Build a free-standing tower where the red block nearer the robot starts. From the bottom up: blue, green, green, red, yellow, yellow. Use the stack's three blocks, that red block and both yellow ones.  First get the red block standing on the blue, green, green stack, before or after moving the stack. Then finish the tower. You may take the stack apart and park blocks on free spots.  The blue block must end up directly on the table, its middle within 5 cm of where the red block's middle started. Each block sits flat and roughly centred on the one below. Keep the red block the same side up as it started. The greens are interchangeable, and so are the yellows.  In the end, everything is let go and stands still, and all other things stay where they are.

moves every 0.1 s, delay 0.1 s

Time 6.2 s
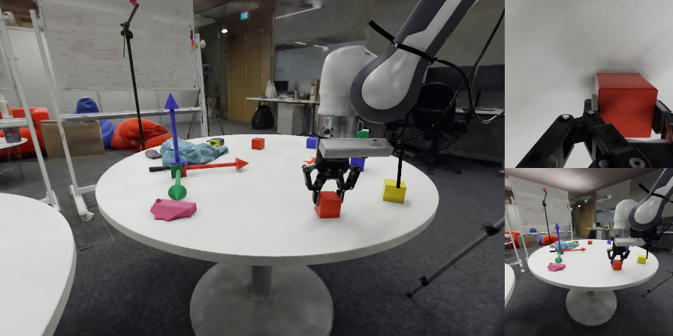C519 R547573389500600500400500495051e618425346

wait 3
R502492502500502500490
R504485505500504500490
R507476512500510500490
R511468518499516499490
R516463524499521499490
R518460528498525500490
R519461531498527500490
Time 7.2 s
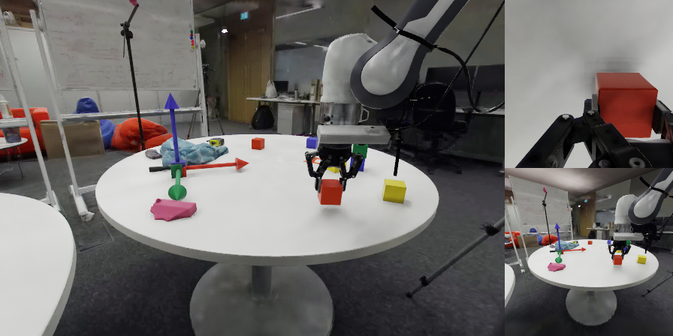C519 R551564397500600502401500514051e622422345

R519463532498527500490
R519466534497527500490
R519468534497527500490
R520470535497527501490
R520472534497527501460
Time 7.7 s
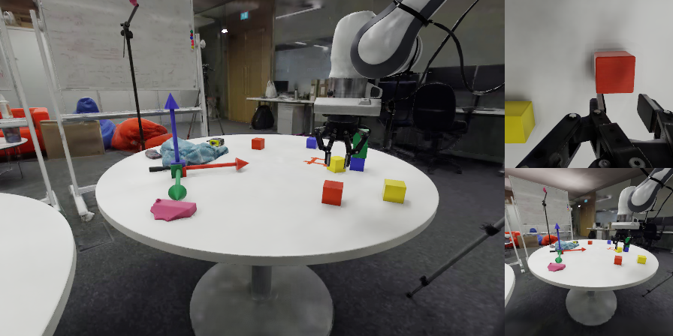C519 R559552411501600503411499546031e628419344

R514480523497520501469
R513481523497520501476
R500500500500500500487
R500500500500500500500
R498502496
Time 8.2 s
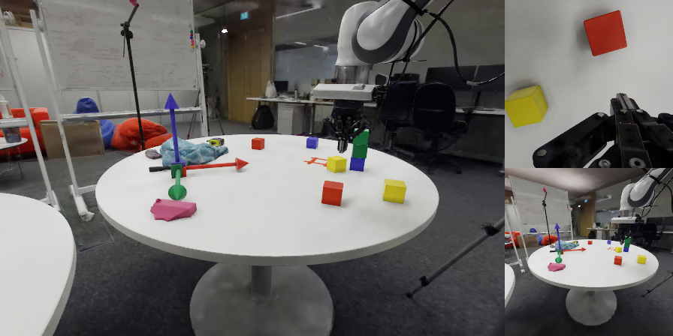C519 R563547418500600503421499561000e631418344

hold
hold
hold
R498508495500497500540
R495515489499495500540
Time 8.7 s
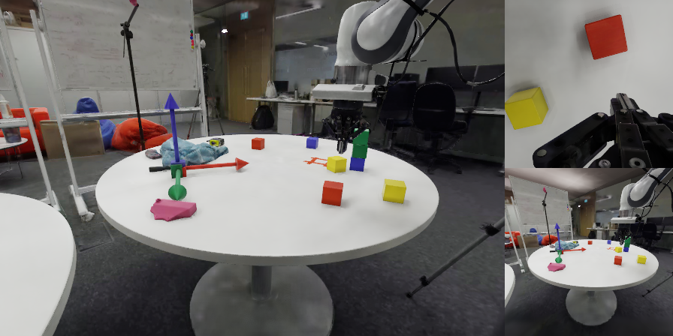C519 R563547418500600503421499561002e630418344

R491522483499490500540
R488527480499486500540
R490523485499487500540
R490520487499488500540
R491516489499489500540
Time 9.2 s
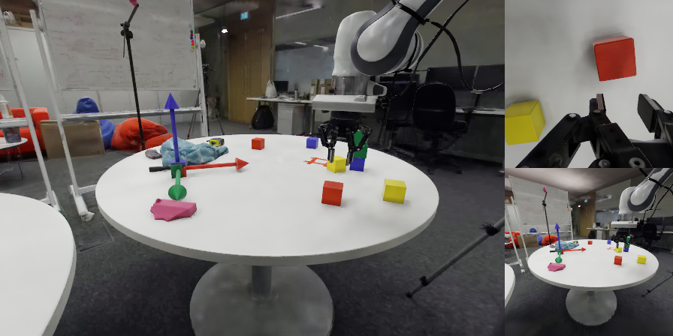C519 R560554411501600501414500551051e628419344

R491514489499489501538
R492512489499490501529
R494510493499492501519
R495509494499494501509
R496510496500494501500
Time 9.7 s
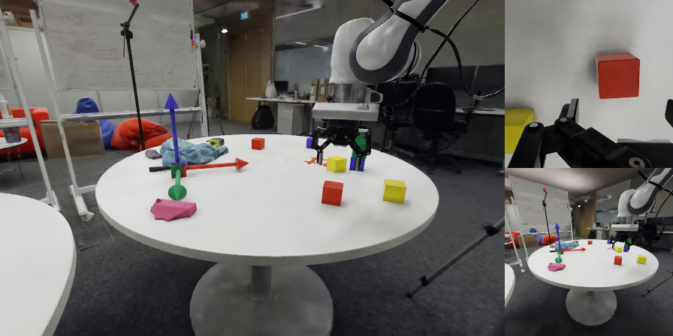C519 R557557408501600501410500543089e626420345

R496511495499494501500
R496512495499493501500
R496512494499493501500
R496510496499495501500
R497507498499496501500
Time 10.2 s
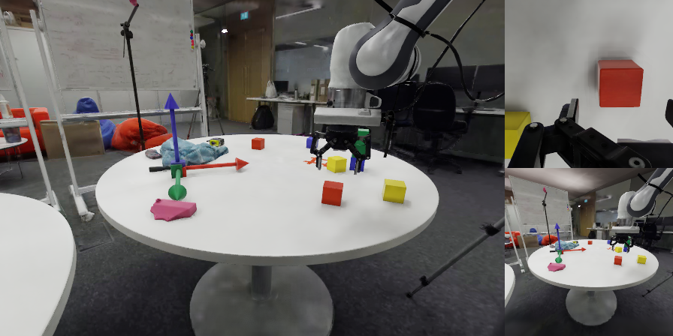C519 R557560406501600500408501538089e625421345

R497505499
R497503500
R497503500
R497503500
R497503500
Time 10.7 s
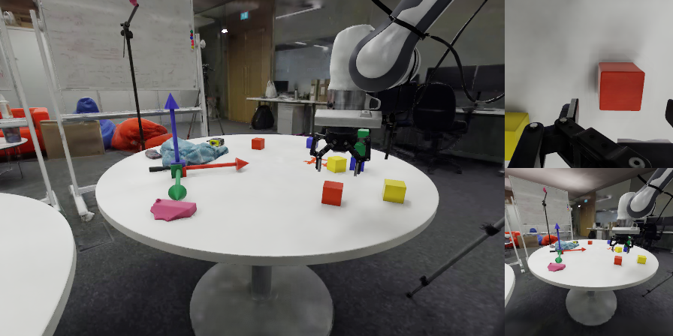C519 R557561406501600500407501536089e625421345

R498503500
R498502500
hold
hold
hold
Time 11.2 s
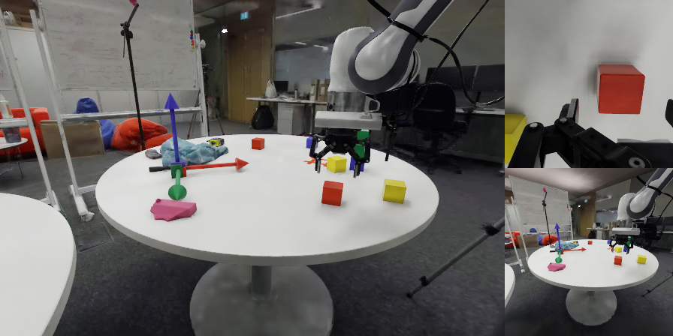C519 R556562405500600500407500536089e624422346

hold
hold
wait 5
R500508500
R499515500500501499500
R499522500
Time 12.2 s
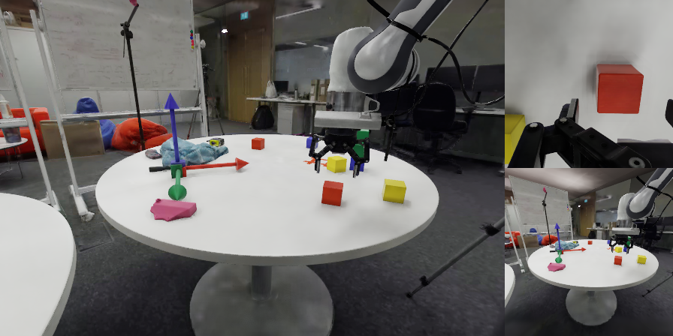C519 R556563405500600499407500536089e624422346

R498527501
R498527501
R497526501
R497517501
R497509501
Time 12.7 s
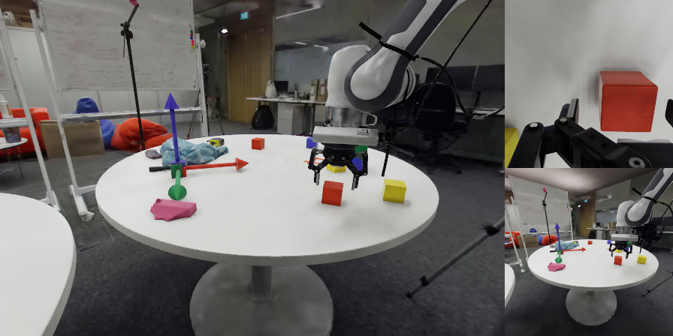C519 R556572405501600499407501536089e620426349

R498503502
R498499501
R499499501501501501460
R500499500501501500460
R501500499500500500460
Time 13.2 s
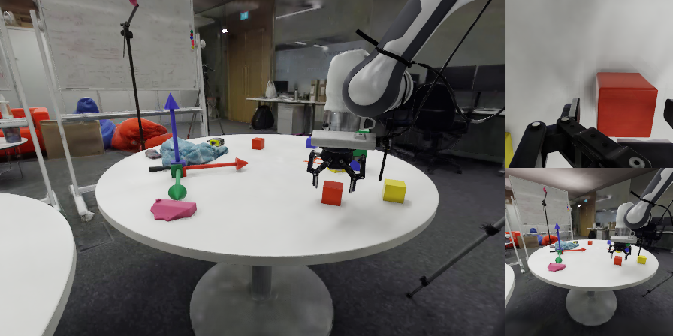C519 R555573406500600500407500536076e619427350

R502500499500500500460
R501500499500500500460
R501500499500500500460
R502500499500500500460
R502500499500500500460
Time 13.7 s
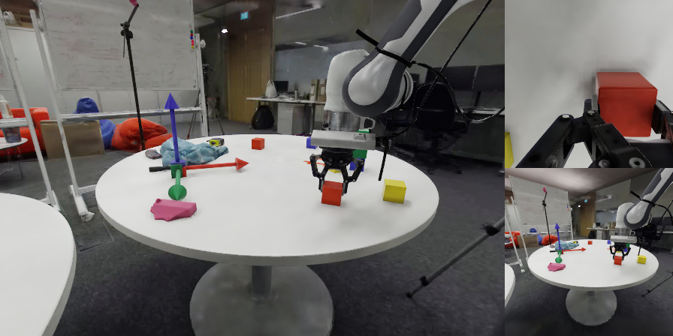C519 R555573406500600500407500536051e619427350

R502500499500500500460
R502500499
R502500499
R502500499
R502500499
R502492501500503500490
R503484503500505500490
R506471510500511500490
R509459516500517499490
R513449522500522499490
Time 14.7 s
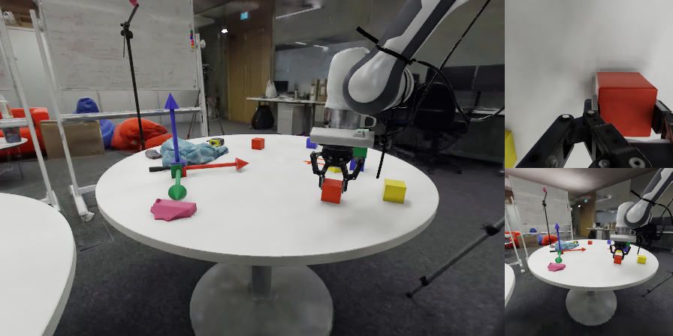C519 R556569409499600501410499544051e621425349

R515445526499525499490
R515445529499527499490
R515448532499528499490
R516452534499528499490
R517455535498528499490
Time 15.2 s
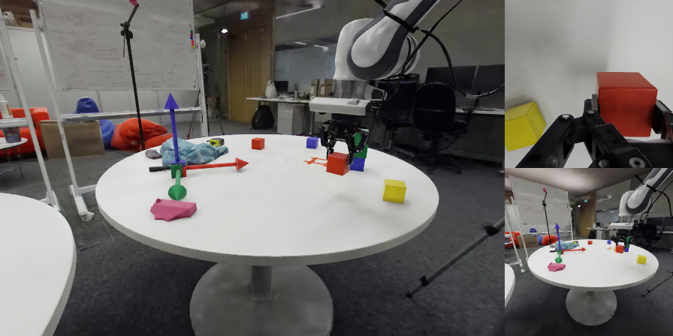C519 R563552421499600501429498571051e628420347

R518458537498528499490
R519459539498528499490
R520463539499527499490
R520465539499526499490
R515472530498520499490
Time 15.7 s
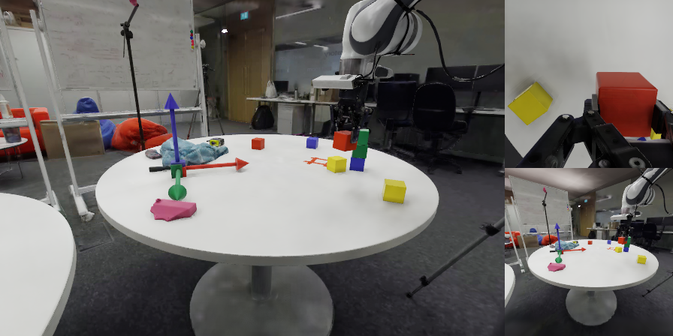C519 R572540435499600502457498590051e632418347

R515474530498520499490
R516475532498521499490
R514479528498518499490
R516481532499519498490
R518483536499521498490
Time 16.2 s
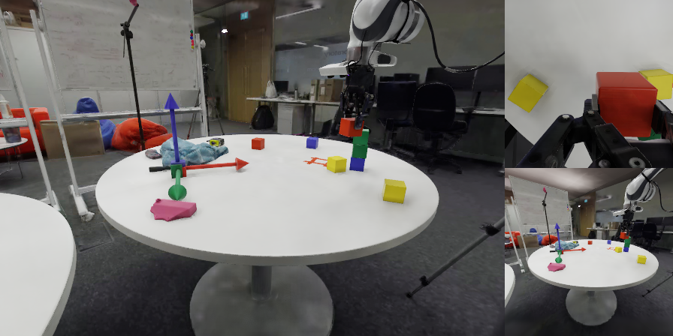C519 R579532445499600501479499598051e633419349

R515486532499518498490
R516488534498518498490
R516489535498518498490
R517490536498519498490
R518491537499519498490
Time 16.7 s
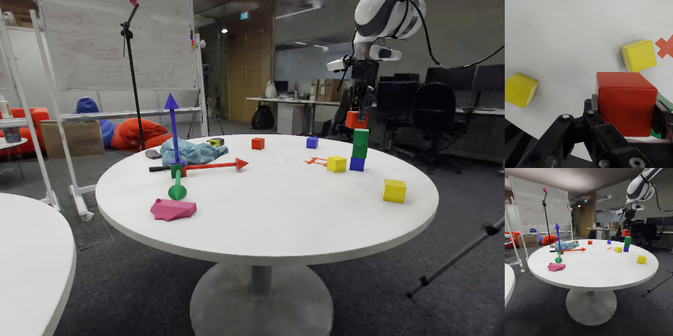C519 R587529456499600501502499600051e633420352

R518493537499519498490
R518495535499519498490
R512496527498514499490
R510498524498512499490
R508499522498511498490
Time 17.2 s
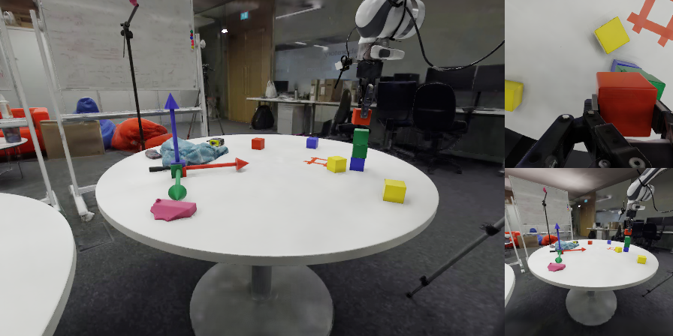C519 R594528466499600501521499598051e632423357

R508499521499511498490
R507499518499509498490
R505500515499508498490
R504501513498507499490
R503502512498507499490
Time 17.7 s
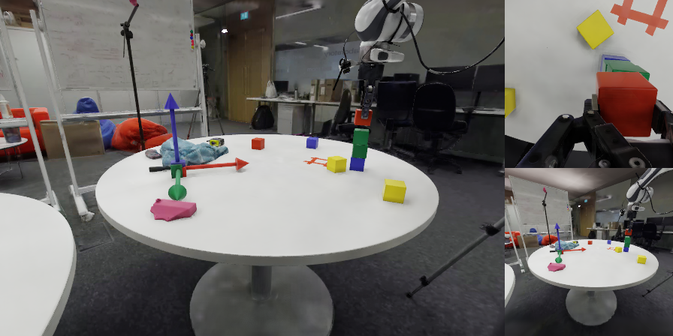C519 R597530470499600501531499595051e631426360

R503502512498507499490
R503502511499507498490
R503502511499506498490
R501500509499505499490
R499498508499503499490
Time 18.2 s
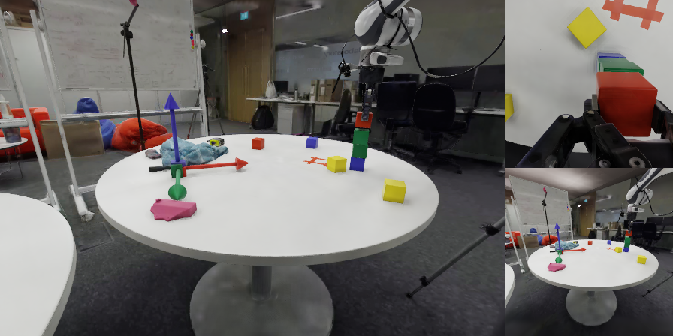C519 R599532472499600501537500593051e631427362

R499496507
R498495507
R498495506
R498495506
R499496505
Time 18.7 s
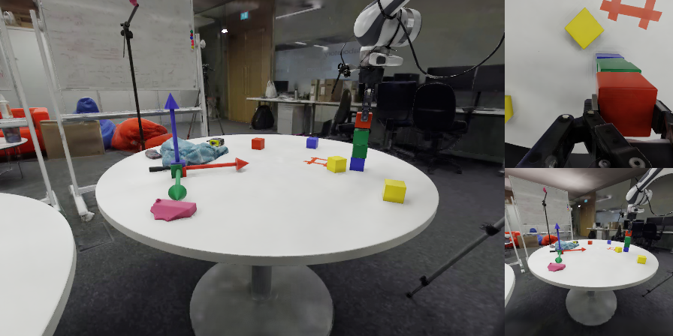C519 R599532473500600501538500592051e630428363

R499498504
R500500502
hold
hold
hold
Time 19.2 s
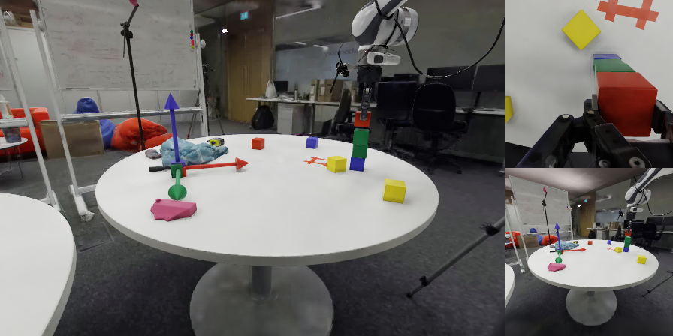C519 R599531474501600500539500592051e629429364

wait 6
R503502500500499500490
R505505501500497500490
R505510501500496500490
R504514501500495500490
R502513500500496500490
R501511500500496501490
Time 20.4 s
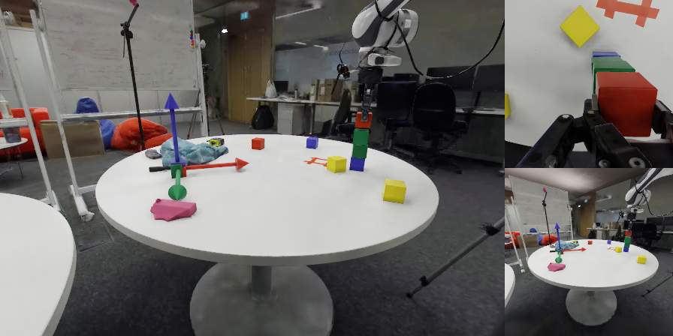C519 R600533474501600499538500592051e629430364

R499507501501497501538
R499505501501497501538
R499504501501497501538
R499504501501497501531
R499504501501498501521
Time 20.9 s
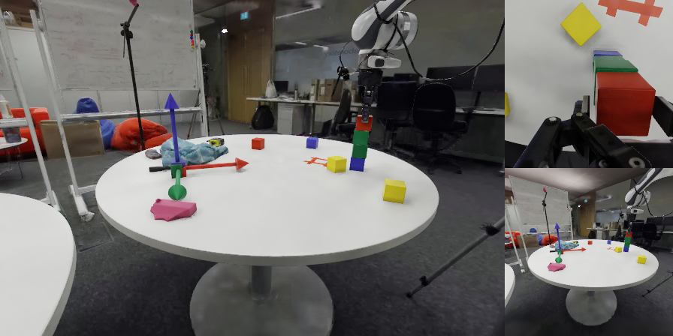C519 R600534474501600499537501593077e629430365

R500504501501498501512
R500503500
R500502500
hold
hold
